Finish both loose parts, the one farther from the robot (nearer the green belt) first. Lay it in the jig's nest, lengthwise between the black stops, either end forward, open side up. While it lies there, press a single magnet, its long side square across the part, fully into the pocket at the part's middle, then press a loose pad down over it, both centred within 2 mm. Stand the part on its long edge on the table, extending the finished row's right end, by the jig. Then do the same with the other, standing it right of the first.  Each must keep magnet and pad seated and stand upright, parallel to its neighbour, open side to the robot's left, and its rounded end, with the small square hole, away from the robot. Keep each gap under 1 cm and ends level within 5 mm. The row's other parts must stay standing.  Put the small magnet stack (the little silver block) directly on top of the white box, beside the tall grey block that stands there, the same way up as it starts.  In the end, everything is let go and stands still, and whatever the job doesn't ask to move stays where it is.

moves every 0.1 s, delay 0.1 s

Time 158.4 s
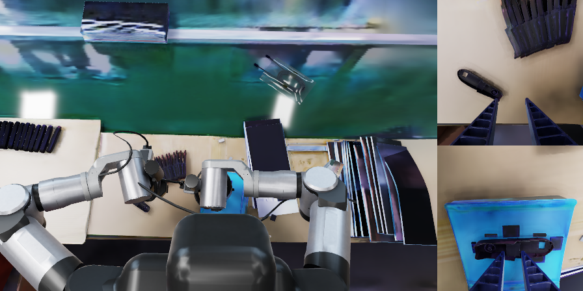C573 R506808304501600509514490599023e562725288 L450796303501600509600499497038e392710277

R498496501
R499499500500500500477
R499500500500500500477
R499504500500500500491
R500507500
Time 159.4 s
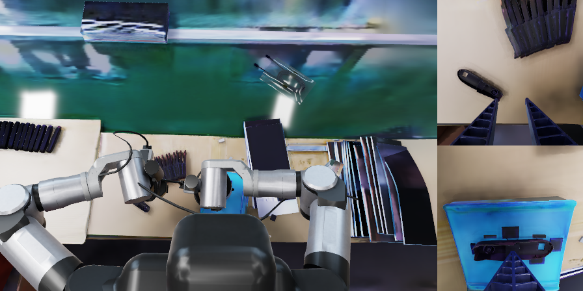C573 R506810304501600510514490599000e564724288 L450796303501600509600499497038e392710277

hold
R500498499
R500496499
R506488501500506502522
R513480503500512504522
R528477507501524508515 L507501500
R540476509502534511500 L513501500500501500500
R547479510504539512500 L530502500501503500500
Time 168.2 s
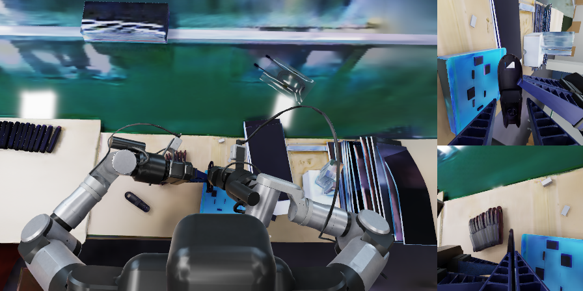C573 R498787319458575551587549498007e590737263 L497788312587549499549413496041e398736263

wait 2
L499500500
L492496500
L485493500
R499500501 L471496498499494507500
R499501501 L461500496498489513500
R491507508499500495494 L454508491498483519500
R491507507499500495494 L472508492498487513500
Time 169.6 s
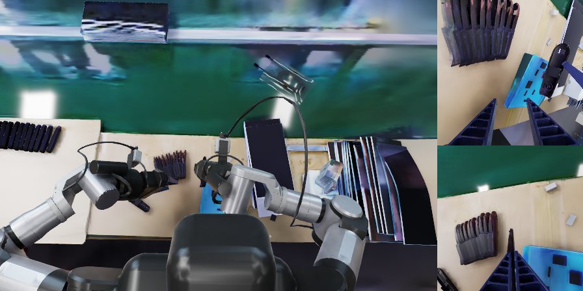C573 R491793325471582550594535498007e574738273 L466793309555581521575441529041e381718254

R488516514500500490494 L475509493494487512500
R483518515501499490494 L468512490490485515500
R481530520501500485494 L449519488484475522500
R483524515501499488494 L450518488483475521500
R494517510501500493494 L453518489482477518500
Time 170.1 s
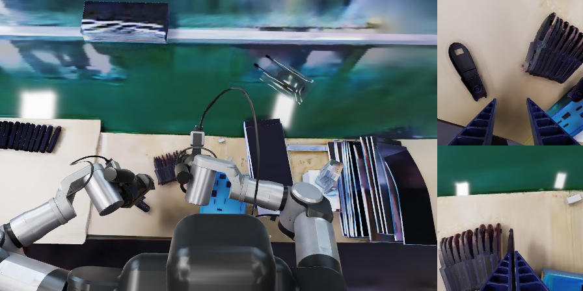C573 R481804334488586550599514500007e553737280 L445801304518597516572476565041e381716255

R499508505500501497494 L468512493487484512500
R499502501e498492506 L480507496492490507500e506508505
Re501493506 L492504498496496503500e504507501
R502499502 L499502500
hold
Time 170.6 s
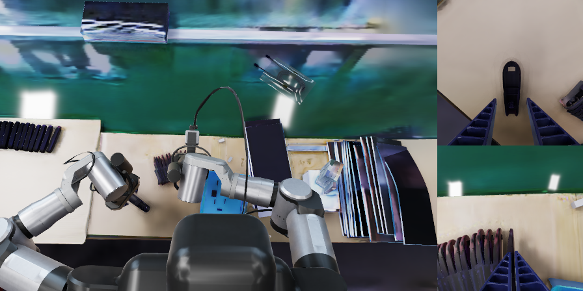C573 R480807335491586550599510500007e547735282 L432806301499600501558500581041e384720260

hold
hold
hold
R499503500
R497506500
R496509499
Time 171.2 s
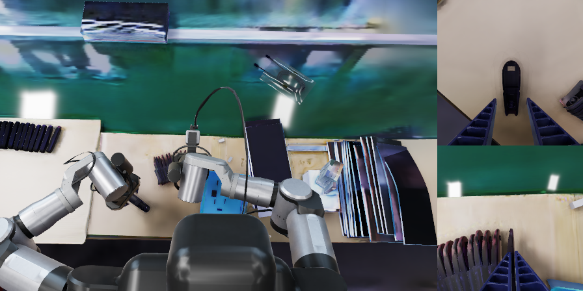C573 R480808336492586550600510499007e547735282 L432806301499600501559500581041e384720260

R496511499
R498508499e498496503
R499504499e500494505
hold
hold
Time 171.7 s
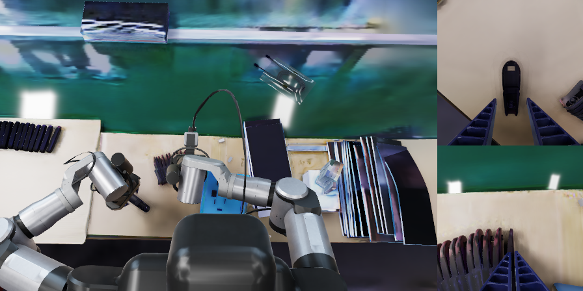C573 R479811335492586550599510500007e546734282 L432806301499600501558500581041e384720260

R500501500500500500514
R500501500500500500505
hold
hold
hold
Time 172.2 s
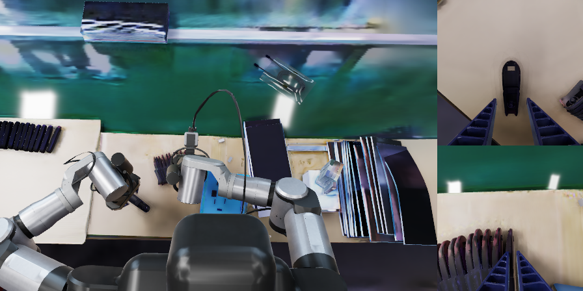C573 R479812335492586550600510500012e546734283 L432806301499600501558500581041e384720260

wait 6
R500499500
R500498500
R500495500
R500493500
R501488502
R503484503501499500500e506488510
R513485510501495499522e516485512
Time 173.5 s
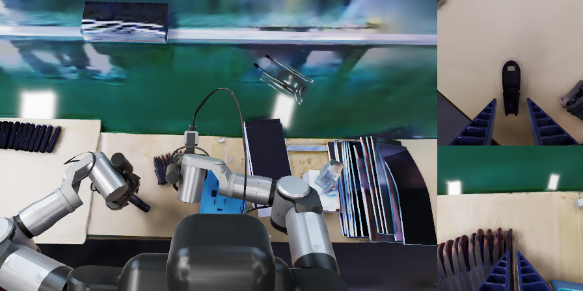C573 R480808335492586550600510499011e548733284 L432806301499600501558500581041e384720260

R523488516501491497522
R536496523502489496511
R541501527503487496500
R542506526503488495500
R537507522502488496500
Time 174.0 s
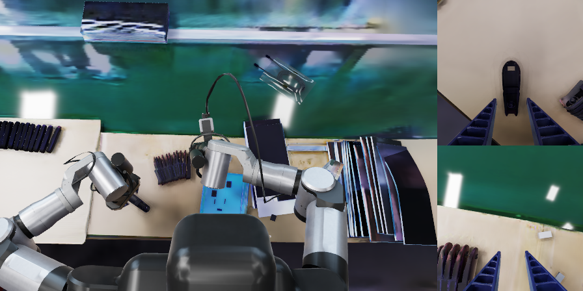C573 R496805346487585551598503519032e561726287 L432806301499600501558500581041e384720260

R526505515501492498500
R518504510501497498500
R506502503
R504501501
hold
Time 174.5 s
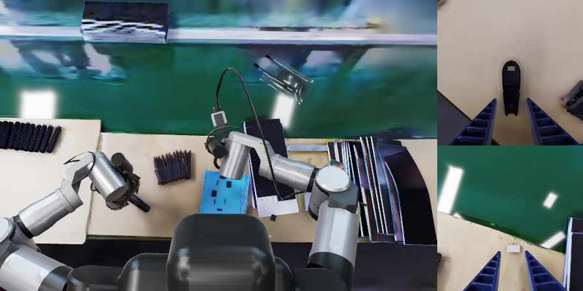C573 R505807352485585551596499528032e568724287 L432806301499600501558500581041e385720260

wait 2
R500506500 L500506500
R500511500 L500512500500501500500
R500518499 L500521498
R499522499 L500527498
R500517498 L500521498
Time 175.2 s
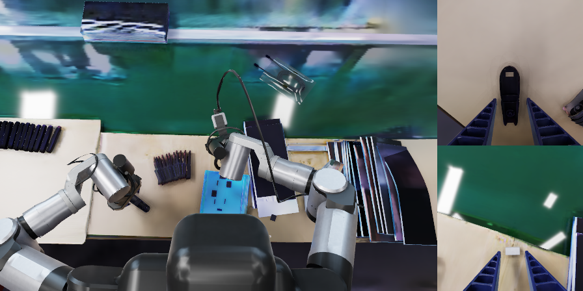C573 R506812352485585551596499529032e567726286 L432812302499600502559499581041e386722259

R500510499 L500512498
R499504500500499500477 L500505500500501500476
R499501499500499500477 L500502499500501499476
R500500499500500500489 L500500500500500499486
R500500499500500500491 L500500499500500500491
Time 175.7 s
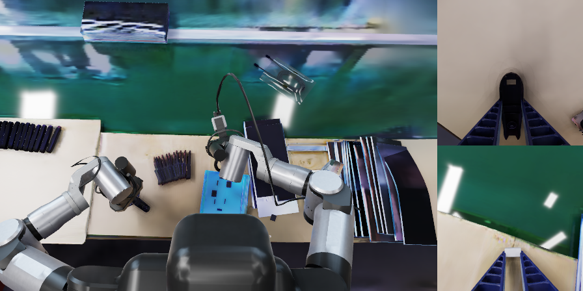C573 R505816352485585551596499529020e566728286 L432816301500600501560499580027e387725259

R500500500500500500491 L500500499500500500491
R500500500500500500491 L500500499500500500491
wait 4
R503495497 L502494500500501500490
R505490494500501500490 L505488501500502500490
R513481483500503500490 L519478504500508501490
R519473473500505501490 L532472507500514502490
